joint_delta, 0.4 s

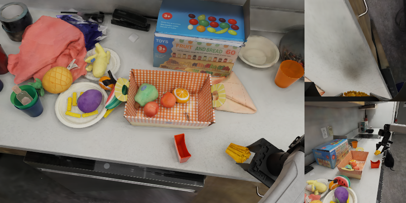R joints -40 140 141 -87 -18 77, 420 -229 68, 24 20 -95, -89 45 -13, 49. Camera 156 -1 769, 50 6 -86, 13 -99 0

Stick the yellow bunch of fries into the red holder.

R563401507504665437486
